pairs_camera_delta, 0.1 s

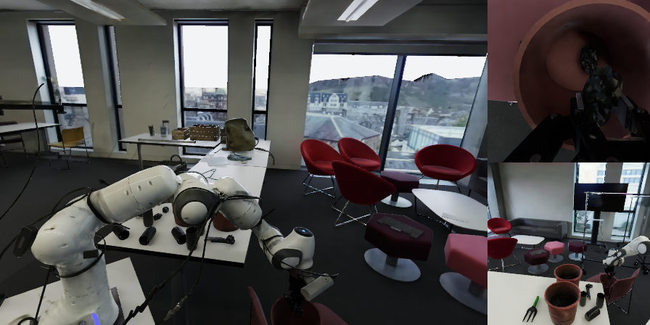R 211 580 960, -2 96 27, -81 15 -57, 36. Camera 735, 3 -96 -28

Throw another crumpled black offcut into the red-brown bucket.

position x=+7 y=+11 z=+1 rotation rx=+0.0 ry=-0.2 rz=+0.6 grip=-29
